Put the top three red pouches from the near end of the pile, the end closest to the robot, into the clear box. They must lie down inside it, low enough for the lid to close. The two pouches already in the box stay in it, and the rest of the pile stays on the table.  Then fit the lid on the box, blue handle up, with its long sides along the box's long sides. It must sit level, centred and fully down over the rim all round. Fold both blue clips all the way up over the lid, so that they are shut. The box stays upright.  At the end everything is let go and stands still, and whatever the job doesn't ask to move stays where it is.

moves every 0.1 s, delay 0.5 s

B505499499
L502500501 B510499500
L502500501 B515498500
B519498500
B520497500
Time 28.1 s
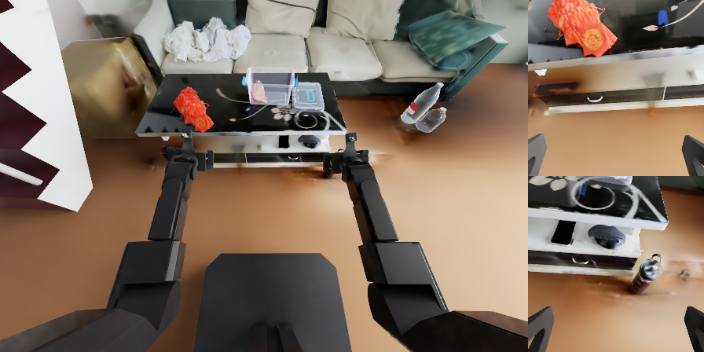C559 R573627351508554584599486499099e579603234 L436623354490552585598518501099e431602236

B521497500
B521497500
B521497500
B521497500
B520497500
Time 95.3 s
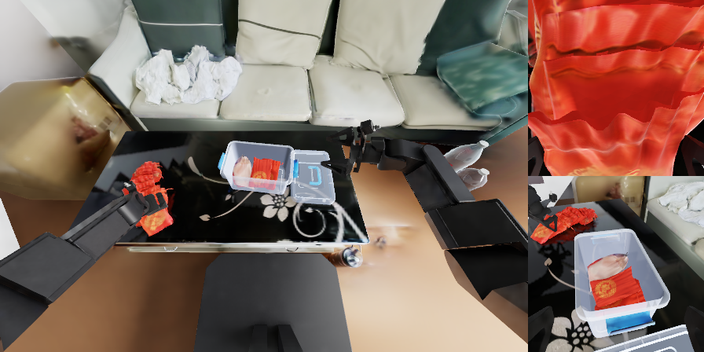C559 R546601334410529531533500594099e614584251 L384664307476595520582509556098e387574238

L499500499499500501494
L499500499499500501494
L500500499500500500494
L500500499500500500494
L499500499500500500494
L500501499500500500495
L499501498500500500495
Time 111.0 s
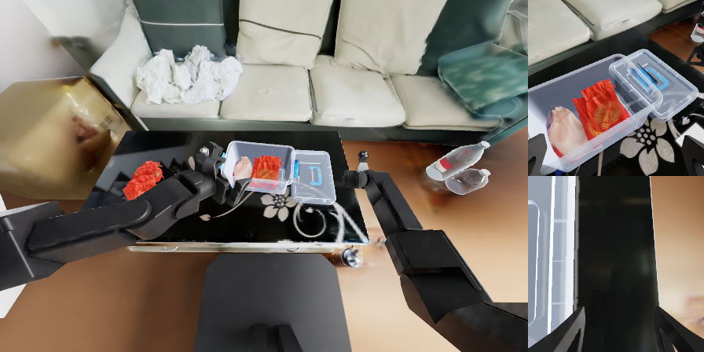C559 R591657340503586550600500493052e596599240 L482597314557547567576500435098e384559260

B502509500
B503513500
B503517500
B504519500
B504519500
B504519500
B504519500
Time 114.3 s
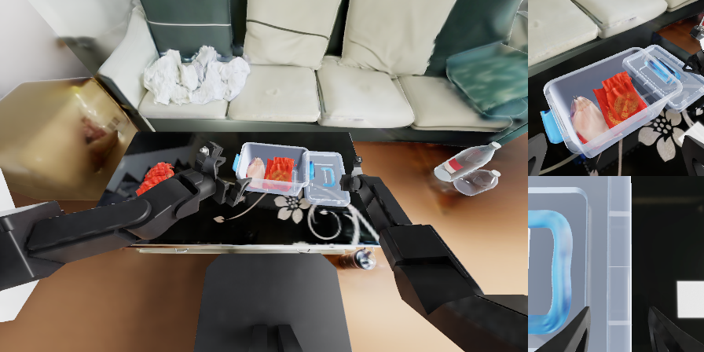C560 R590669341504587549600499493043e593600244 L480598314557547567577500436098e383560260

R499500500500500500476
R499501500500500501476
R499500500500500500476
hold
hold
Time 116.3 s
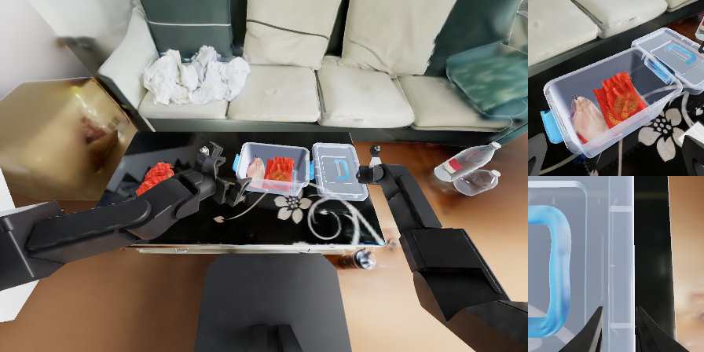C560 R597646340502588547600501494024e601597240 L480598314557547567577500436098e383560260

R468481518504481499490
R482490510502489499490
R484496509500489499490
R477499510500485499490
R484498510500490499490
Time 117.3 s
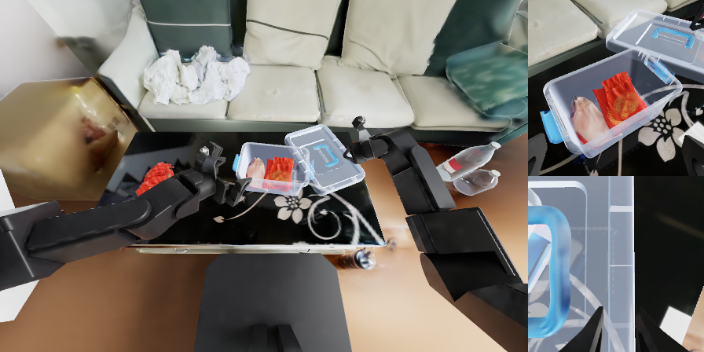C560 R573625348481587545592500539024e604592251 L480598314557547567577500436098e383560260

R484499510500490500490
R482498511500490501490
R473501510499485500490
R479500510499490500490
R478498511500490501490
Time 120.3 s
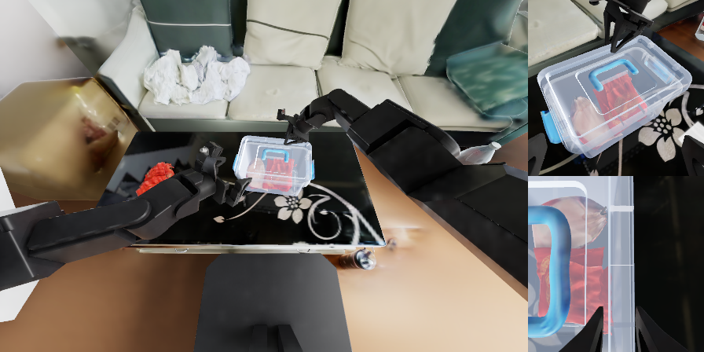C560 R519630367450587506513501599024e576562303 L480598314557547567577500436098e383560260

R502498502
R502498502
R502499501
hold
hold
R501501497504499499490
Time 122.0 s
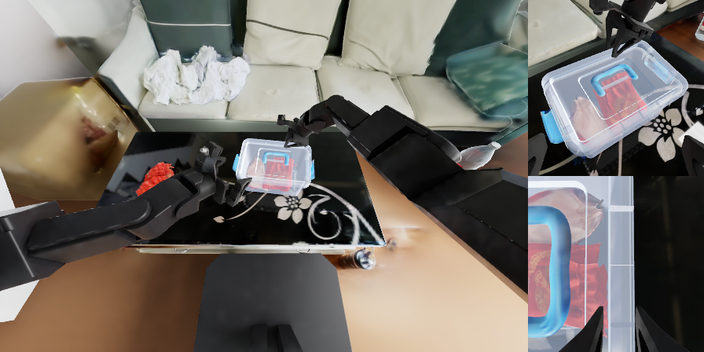C560 R520635366451587510512495599024e577564302 L480598314557547567577500436098e383560260

R501507501
R501505499
R500504498
R500504498
R499504498
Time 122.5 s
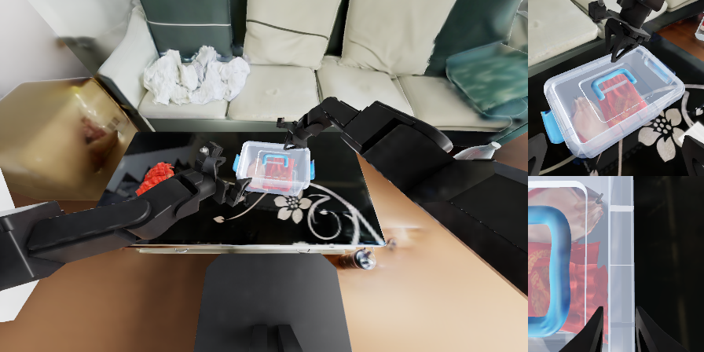C560 R520638367450586508512498599024e572561305 L480598314557547567577500436098e383560260

R499504499
R500504498
R500504498
R499502499
hold
R499502500 L493512506500501500471
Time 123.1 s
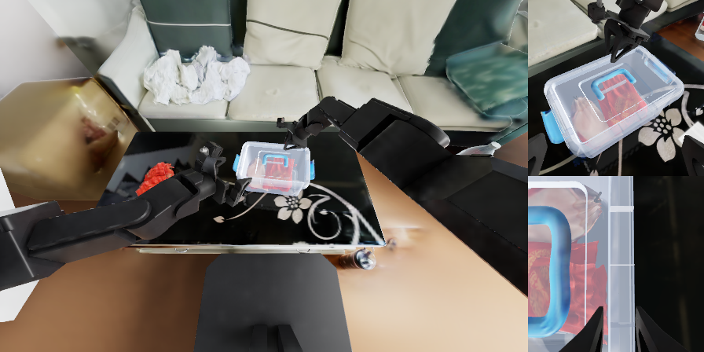C560 R520638367450586508512498599024e570559306 L480598314557547567577500436098e383560260

R499503499 L486524511500502499471
R501505499 L476534516499499501483
R501503499 L468538519499497503471
R502503499 L470539517499499503472
R501502499 L471538516499499503483
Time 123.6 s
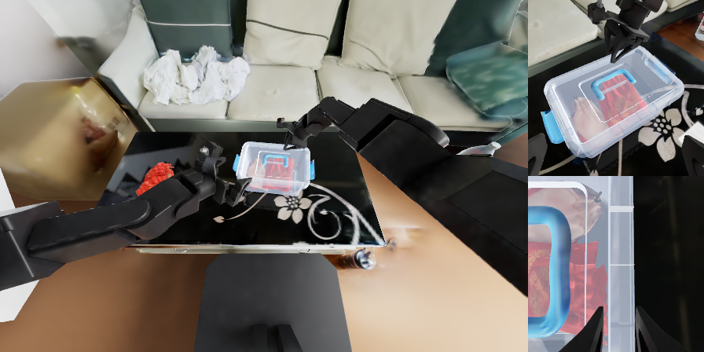C560 R519638367450586508512498599024e570559306 L482598314560544567575499433087e382560260

R501502499 L469539516499498503471
R501502499 L470539516499498502472
R502502499 L471538515498498502483
R502502499 L473539514498499502491
R502502499 L477539513499500501491e507511500
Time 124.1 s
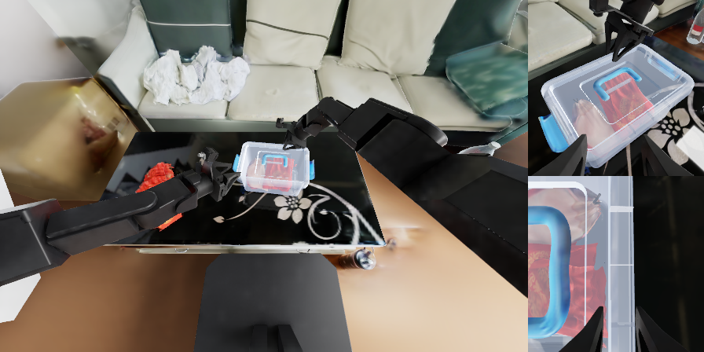C560 R519639368450586508512497599024e569559307 L475610322563542565572500431038e382559259

R502502499 L479538514e509514502
R502502498 L483538516500499501500
R502502498 L488544512
R502502498 L491542513
R501502498 L499541511
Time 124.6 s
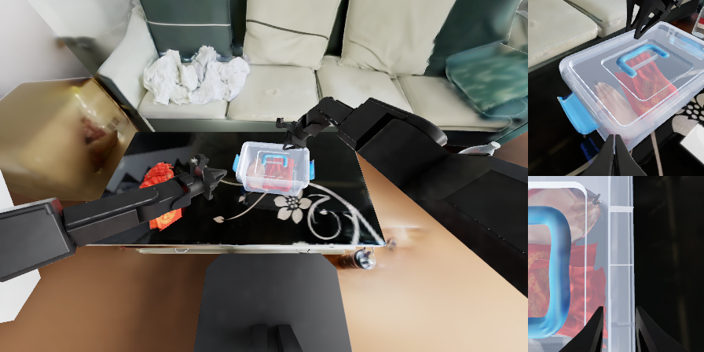C560 R519639368450586508512498599024e569559307 L465625328565541564570500429000e383561260

R500502498 L505539512
R500502498 L509536513
R501502498 L513531517
R500502498 L512528521
R500502498 L511518524
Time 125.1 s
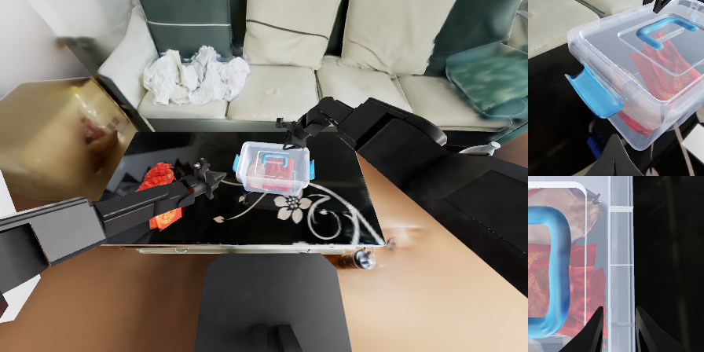C560 R519639368450586508512498599024e569559307 L462639334565540564570500429000e389568264

R499502498 L510509523
R499502498 L498494514e502500503
R500502498 L490484507e488494494
R500502498 L489475503
R499502498 L491470501
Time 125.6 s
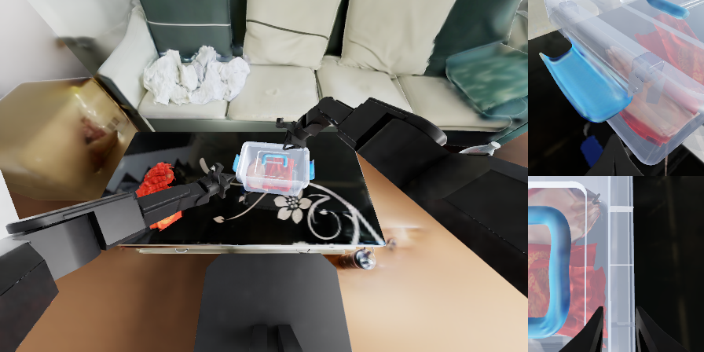C560 R519639368450586508512498599024e569559307 L471653343565541564570499429000e401576271

R499502498 L499470500502501497500
R501502498 L506470500501501496500
R502502498 L508476501501501497500
R501502498 L511478501502501497500
R499501498 L512481502502500498500
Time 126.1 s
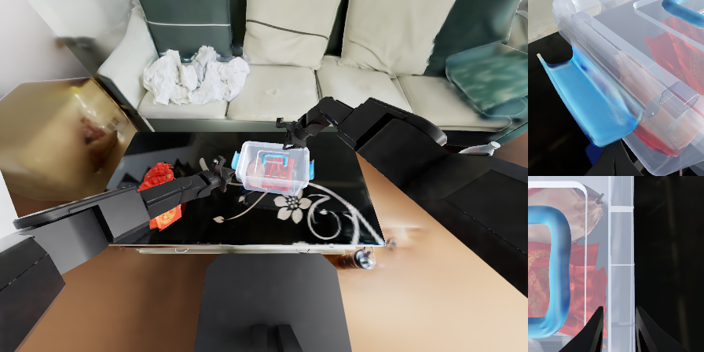C560 R519639368450586509513497599024e569559307 L467649346563545563570501429000e402575272

R498501498 L511483501
R499502498 L509485500501501497500
R499502498 L508488500
R500502498 L508489500
R500502498 L511488500
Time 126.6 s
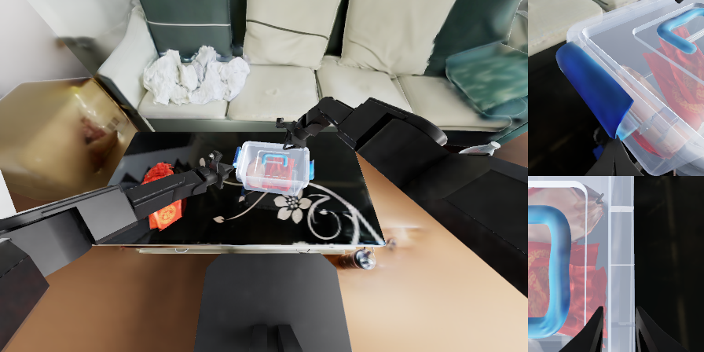C560 R519639368450586509513497599024e569559307 L469642346563544564571501429000e397572271

R500502498 L513487499501501497500
R499502498 L511487499501501497500
R499502498 L510488499501501496500
R500502498 L511488499501502496500
R500502499 L510488499501502496500
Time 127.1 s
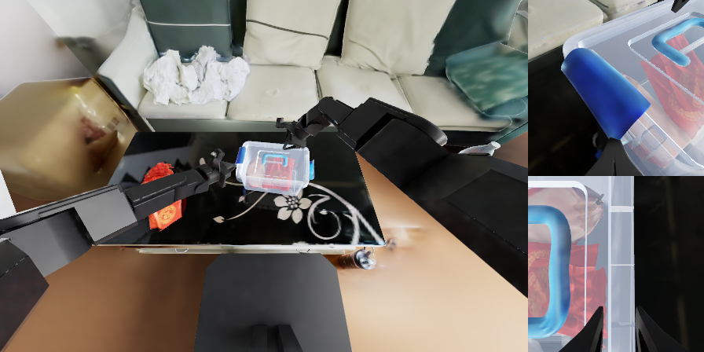C560 R519639368450586509513497599024e569559307 L470641346562544564571502430000e397572271

R500502498 L510488499501502496500
R502502498 L510488500502501497500
R501502499 L510489500502501497500
R499502498 L509491499501502497500
R499503498 L508494499
R499503498 L507495500
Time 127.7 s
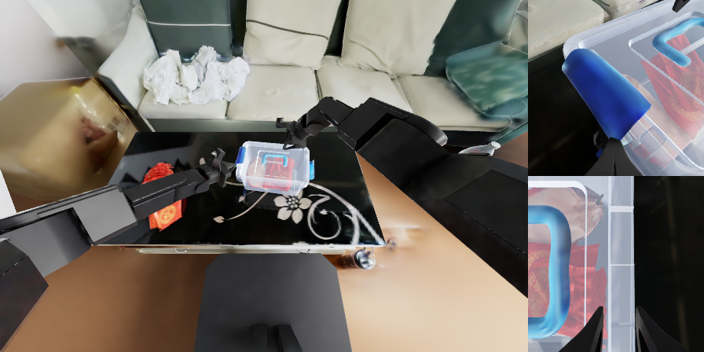C560 R519639368450586509513497599024e569559307 L470640346562545564571502430000e397572271

R499503498 L506495501
R499503498 L506496500
R498503498 L506496501
R498503498 L506496501
R498503498 L506496501
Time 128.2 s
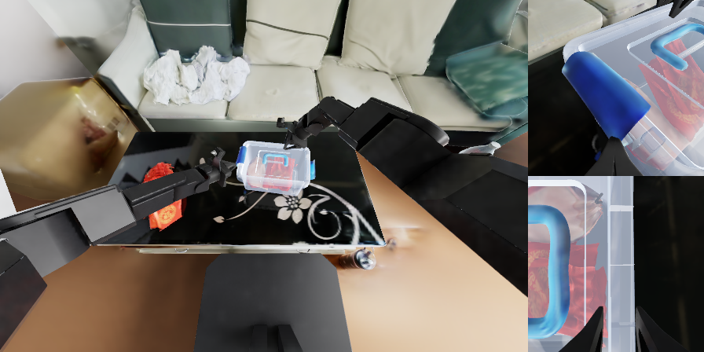C560 R520638368450586509513497599024e570559307 L471639346563543564571501429000e397572270

R498503498 L506496501
R498503498 L506496501
R498503498 L506496501
R498503498 L506496501
R498500498 L503498500
R498498498 L499500499
R498498498499500500514
R497500498500500501513 L497503501
R496499500500500501512 L496504501
R496499499 L494505502
R496499499 L494505502
R496499499 L494506502
R496499499 L494505502
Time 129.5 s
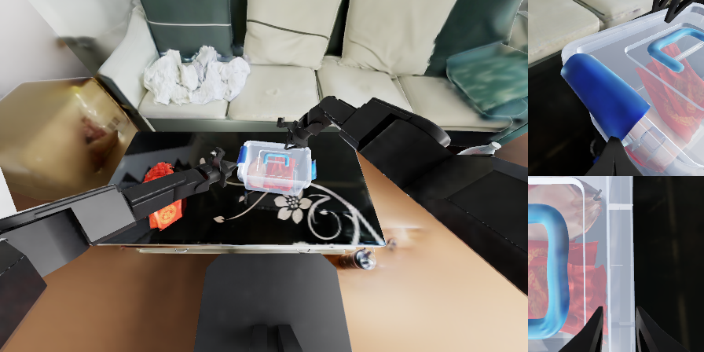C560 R521638368452587509513498599028e570559306 L472638345566541563570500428000e397572270

R497484499 L495505501
R498469498 L495505501
R497468505504499504500 L495505501
R515469507506501507496 L496505500
R528472500505503509500 L497503500
R533478497505504509500 L497504500
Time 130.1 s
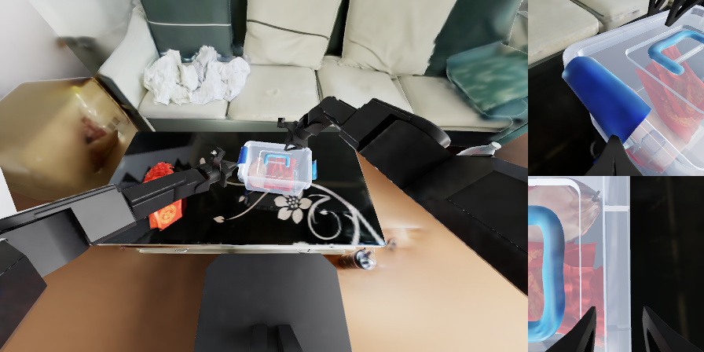C560 R521639366454589506513501599035e573561305 L472637345566541563570500428000e397572270

R536486495505504507493 L497503500
R531483495506503509493 L498503500
R532483494506503510500 L499502499
R539486493505504509495 L499502499
R539487492505505510495
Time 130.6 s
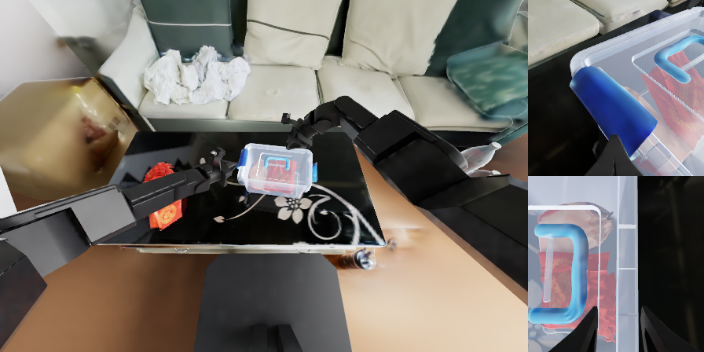C560 R526631361444583508516501599032e585568297 L472637345566541563570500428000e397572270

R537487492505504510500
R535493490505506510494
R535498490506508511494
R527500492506506508500
R522506493506508507495
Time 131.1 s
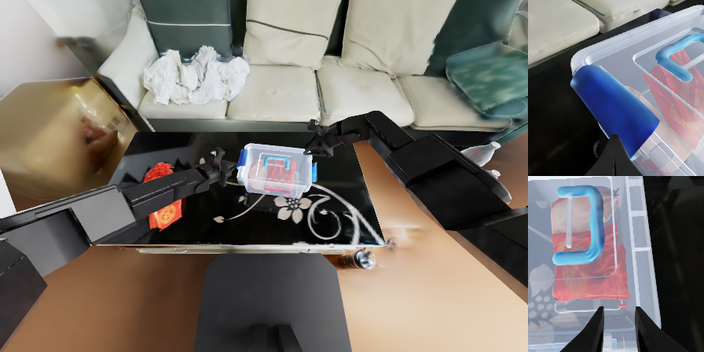C560 R541630354432572514521501598020e600573283 L472638345565541564570500428000e397572270

R515505497509510511495
R514515490508511512495
R514523488507512511500
R511524492506511510494
R509526496506511510500
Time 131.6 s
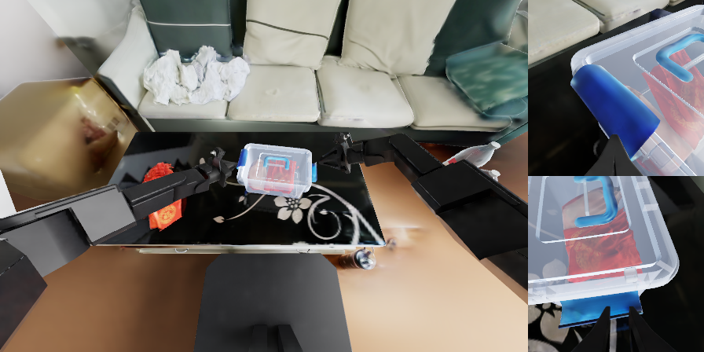C560 R553633346421556526532501595011e611577269 L472638345565541564570500428000e397572270

R508520501504509506500
R493522503501504502500
R485521510
R485514514
R482497520503501500500
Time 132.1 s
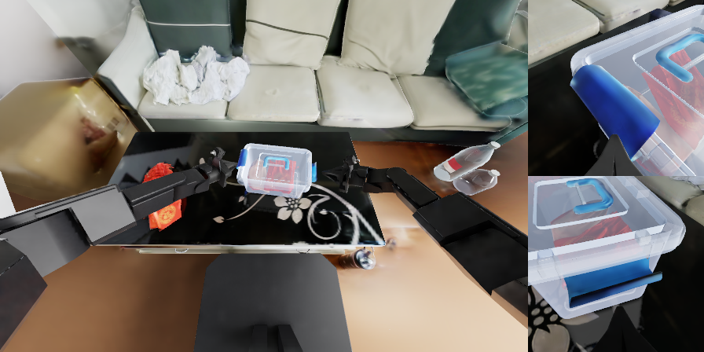C560 R557645338418533546548499588000e610584259 L472638345565541564570500428000e397572270

R481484527505502499500
R489471525505501499500
R495457522506500502500
R504453517507500502500
R512461510505500500500
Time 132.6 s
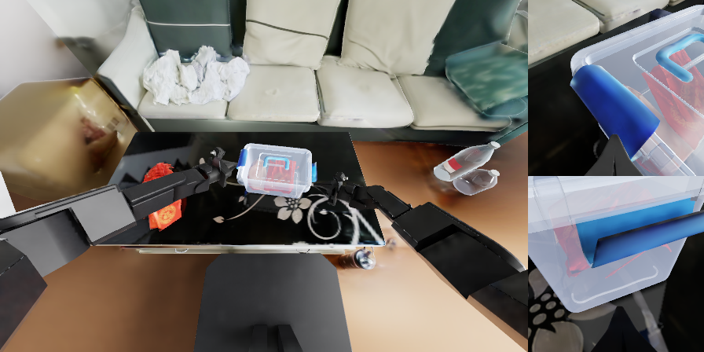C560 R548659333418532547550504586000e604589259 L472638345565541564570500428000e397572270

R508463509504500500500
R501462514505500500500
R499468513506500501500
R495473512506499501500 L502498500
R494478511504500501500 L503497500
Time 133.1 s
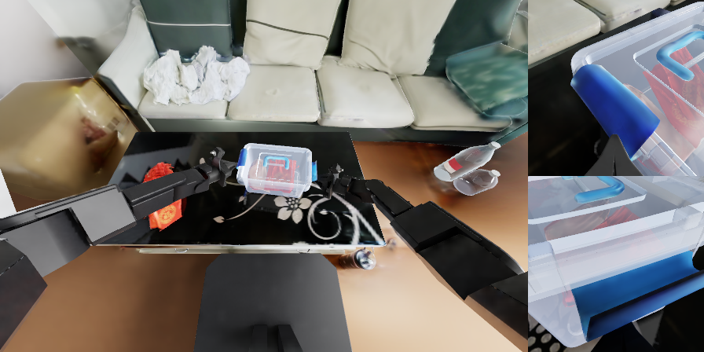C560 R546650336418533548551503586000e604589257 L471638346565541564570500429000e397572270

R494479511504500501500 L503497500
R497481511504500501500 L503498500
R498482512504501500500 L504498500
R497483512504501500500 L504497500
R494482511504500501500 L506496500
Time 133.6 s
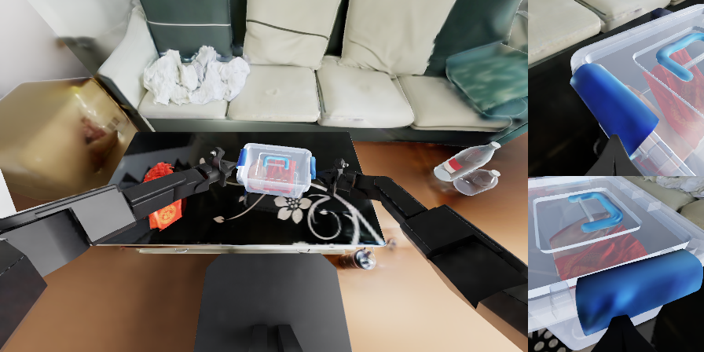C560 R545643337419533548551502586000e607589253 L471638346565542564570500429000e397572270

R492482513504500501500 L507495500
R493482513504500502500 L507495500
R494482513505501502500 L508495500
R496483513505501501500 L508495499
R496483512504500502500 L508495499
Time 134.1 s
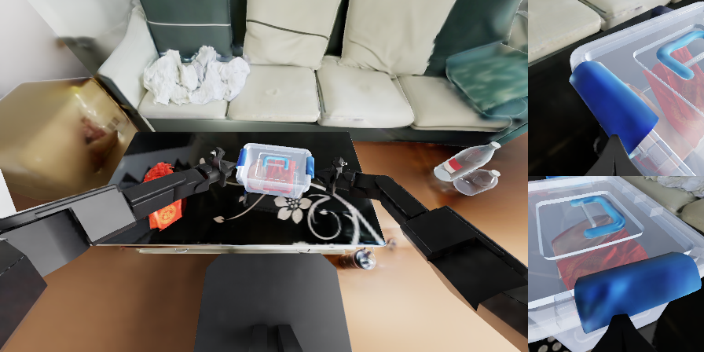C560 R544642337419534547551502586000e607589253 L471638346564543564570500429000e397572270

R496483512504500502500 L508494499
R496483513504500501500 L508495499
R496485510504500501500 L508495499
R495486509504499502500 L507495500
R495488507503499501500 L507495499
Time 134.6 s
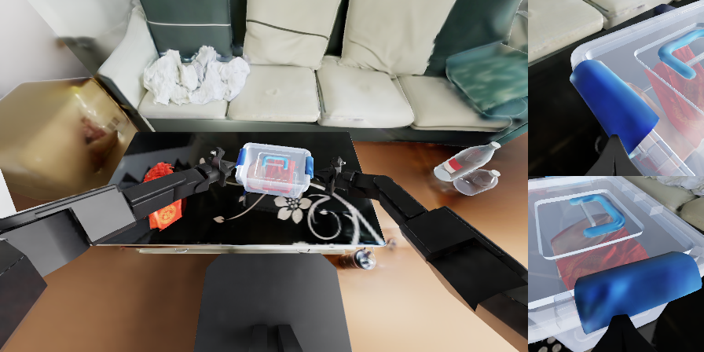C560 R543642337419535548552502586000e607589253 L471639346563543564571501430000e397572270

R496492506 L507495499
R496494503 L507496499
R496495502 L507496499
R496495502 L507496499
R496495502 L507495499
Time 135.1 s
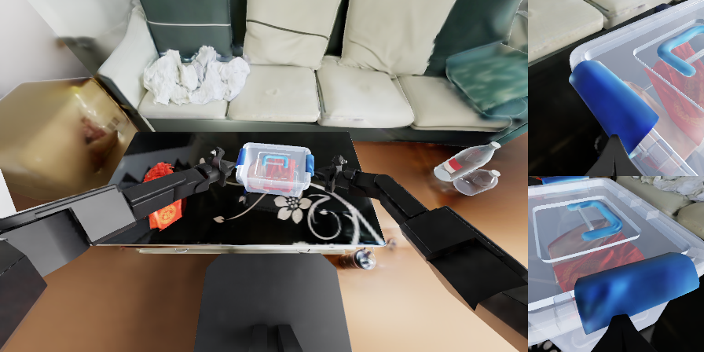C560 R543639339420533550553500585000e607589253 L471638346563543565571501430000e397572270

R496496502 L507496499
R496496502 L507496499
R496496501 L507496499
R496496501 L507496499
R496497501 L507496499
R496496501 L507496499
R496497501 L507496499
R496496501 L507496499
R496497501 L507496499
R496496501 L507496499
R499498501 L503498499
R502500501 L499500500
R510501500 L491501500
R515502498 L482503502
R525498495 L471493504
R535494495 L459484506499497504500
R535491496 L455481507500497506500
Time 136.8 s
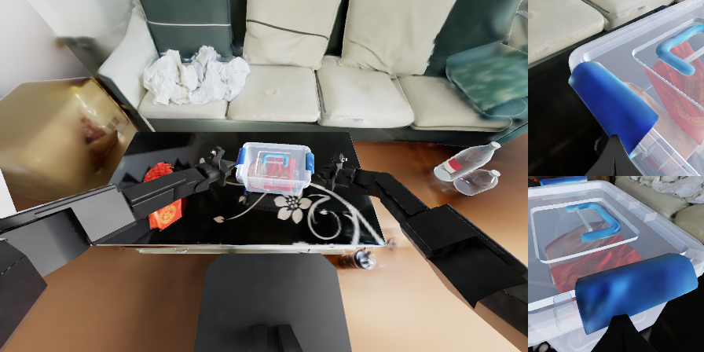C560 R544638340419531550553499585000e607589253 L471638346564542564571501429000e396571270

R539484497498500494500 L455474500498497508500
R534477493495498492500 L461469489495498509500
R532469494496497490500 L465460482496500509500
R531465495497497489500 L466458483496500509500
R522479498498498492500 L474474492499499506500e481479482
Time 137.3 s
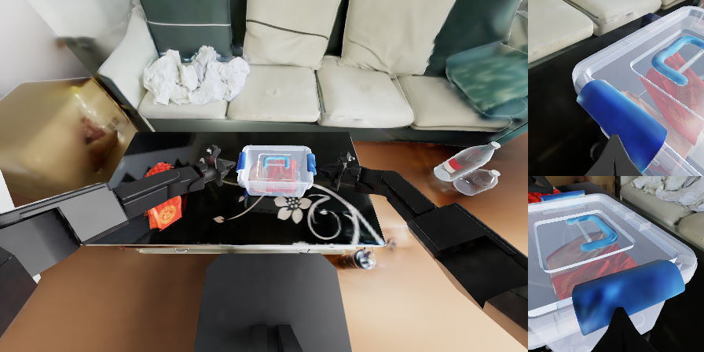C560 R549633339417529548550499586000e612586253 L467632345568541561568498426000e392566268

R516493502500500496500 L481490501501498503500e491492489
R513505501499502497500 L483505504500496503500
R513509499498502497500 L485514498498497504500
R513509499498502497500 L485514498498497503500
R513509499498502497500 L484514499498497503500
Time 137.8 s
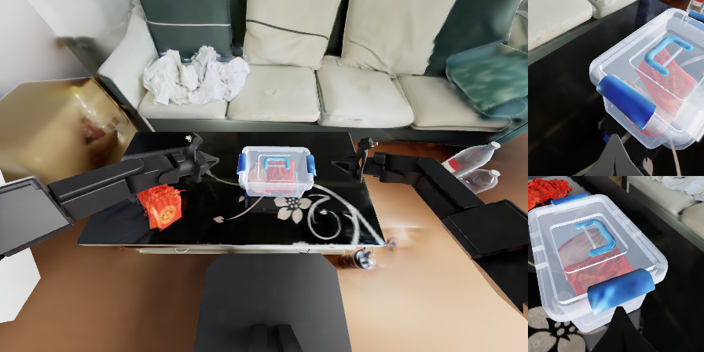C560 R558618336418540541544500590000e620579250 L458614337565552555565499424000e380554262

R510507499498502498500 L485511500498497503500
R508507499 L488507502499498503500
R507505499 L491505502
R505503499 L492503501
R503502499 L495501500
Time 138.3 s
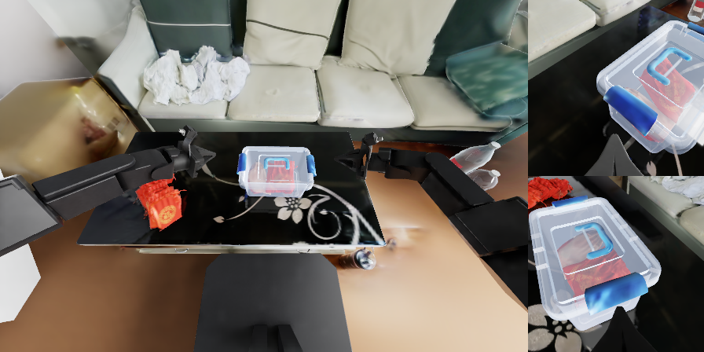C560 R558617337418540541544499590000e622577250 L458613337565551556566499425000e379553261

R501503498 L496501500
R501502498
R501502498
R501502499
hold
